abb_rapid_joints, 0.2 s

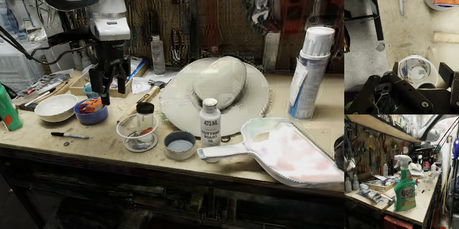R joints -8 10 -28 -114 8 116 57, 464 -302 142, -9 11 -99, 99 -12 -10, 72. Camera -25 -627 449, 79 27 -56, 27 -96 -8
MoveAbsJ [-7.5,10.3,-27.8,-114.0,7.9,116.4,57.2], vmax, fine, tool0;
g_MoveTo 71.8;

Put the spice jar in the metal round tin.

MoveAbsJ [-11.1,18.9,-28.3,-102.3,11.2,109.8,53.6], vmax, fine, tool0;
g_MoveTo 72.1;
